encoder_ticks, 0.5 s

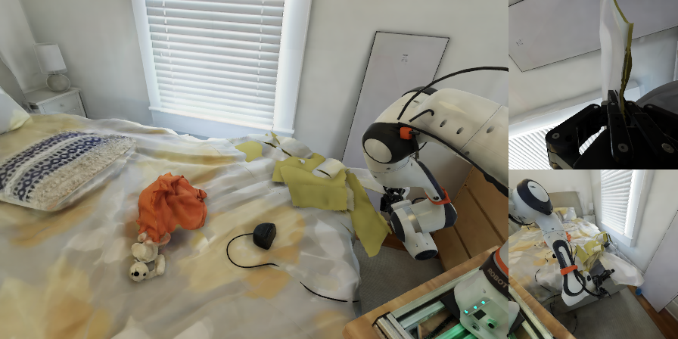R joints 20 77 -25 -127 -144 87 140, 515 -248 32, 90 -43 0, 14 29 -95, 5. Camera -68 646 712, 75 -35 -56, -40 -91 4
2276,2926,1762,607,405,3034,3643,5

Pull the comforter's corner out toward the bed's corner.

2263,2922,1762,607,399,3010,3677,0
